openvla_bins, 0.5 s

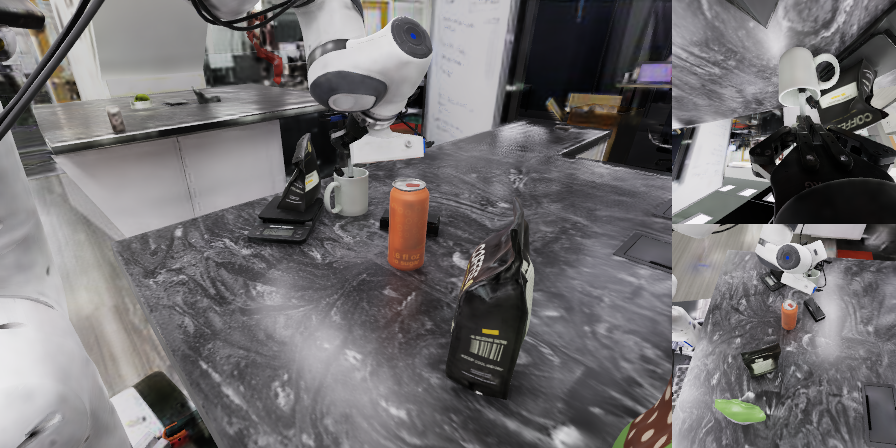R 34 -162 825, -21 28 94, -96 14 -26, 10. Camera 377, -3 -89 -45

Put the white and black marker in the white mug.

128 132 129 129 128 128 115
